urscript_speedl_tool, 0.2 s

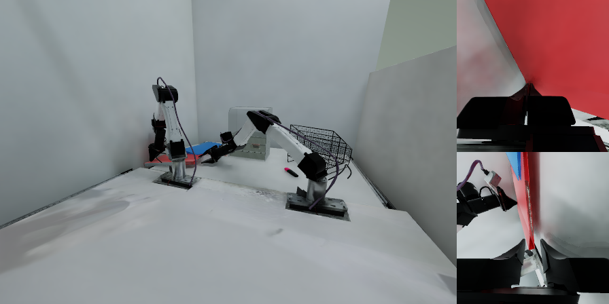R -156 363 1048, -87 39 29, 37 92 -12, 33. L -476 380 1095, -29 96 8, 87 29 -40, 0. Camera 399, 0 29 96, 100 0 0

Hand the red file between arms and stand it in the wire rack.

speedl(in_tool([0.007, -0.020, 0.047, 0.02, 0.03, -0.03]), a=5) # right
rq_move(163) # right
speedl(in_tool([0.000, 0.000, 0.000, 0.00, 0.00, 0.00]), a=5) # left
rq_move(255) # left
